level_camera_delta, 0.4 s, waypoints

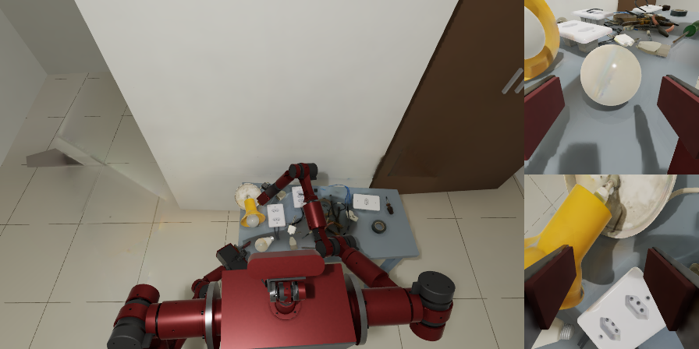R -24 1274 730, -43 90 8, 64 24 73, 50. L -72 1336 507, 71 32 63, 66 0 -75, 70. Camera 1382, -2 83 56, 100 3 0

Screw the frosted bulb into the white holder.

R540500524531428481498 L500500500500500500499
